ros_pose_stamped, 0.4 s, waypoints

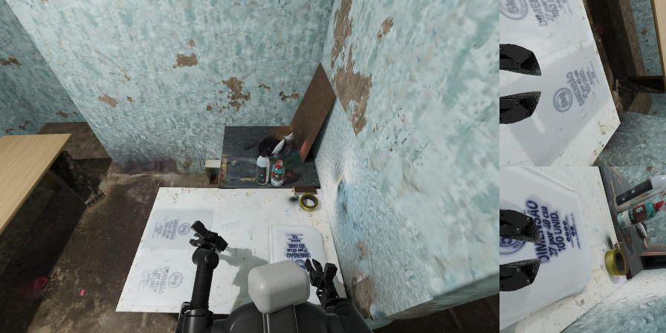R 363 -272 90, 84 1 -54, -13 -97 -21, 24. L 491 369 161, 42 64 -65, 83 -55 -1, 24. Camera -59 78 1353, 67 -3 -75, -5 -100 0
right_pose: {position: {x: 0.3629, y: -0.2720, z: 0.0900}, orientation: {x: -0.872, y: 0.107, z: -0.473, w: 0.064}}
right_gripper: {position: 0.0244}
left_pose: {position: {x: 0.4910, y: 0.3687, z: 0.1608}, orientation: {x: -0.800, y: -0.428, z: -0.369, w: 0.202}}
left_gripper: {position: 0.0237}

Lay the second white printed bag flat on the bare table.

right_pose: {position: {x: 0.2486, y: -0.3684, z: 0.0788}, orientation: {x: -0.906, y: 0.031, z: -0.421, w: -0.017}}
right_gripper: {position: 0.0248}
left_pose: {position: {x: 0.4936, y: 0.3640, z: 0.1601}, orientation: {x: -0.802, y: -0.425, z: -0.370, w: 0.199}}
left_gripper: {position: 0.0249}
